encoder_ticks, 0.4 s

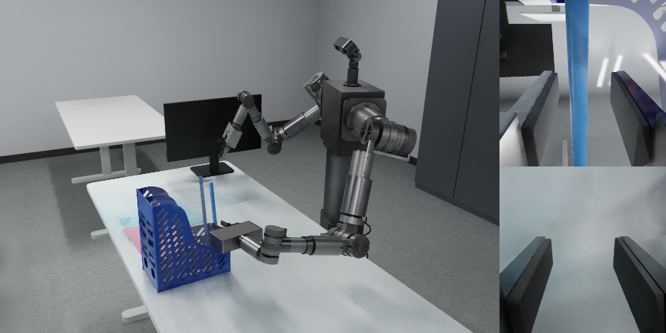R joints 140 -76 -96 -102 22 124 8, 514 -326 179, 43 5 -90, 10 -100 -1, 31. L joints -105 -70 75 -83 -99 82 -104, 564 400 178, 45 -89 -7, 89 45 0, 27. Camera 615 1835 913, -10 -93 -34, -99 11 0
3640,1186,957,882,2303,3461,2134,31,851,1256,2901,1100,923,2976,864,27

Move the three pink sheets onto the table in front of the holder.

3641,1186,958,883,2302,3459,2135,31,895,1281,2846,993,865,3030,866,32
